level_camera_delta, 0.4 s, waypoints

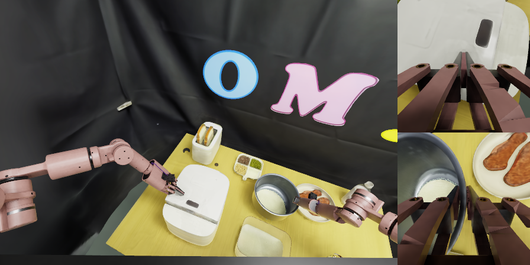R 457 848 388, 3 84 53, 88 23 -41, 10. L -75 745 380, 57 82 -7, -12 0 -99, 0. Base. Camera 975, 0 71 70, 100 0 0

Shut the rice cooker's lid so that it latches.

R500507500500500500490 L500507498
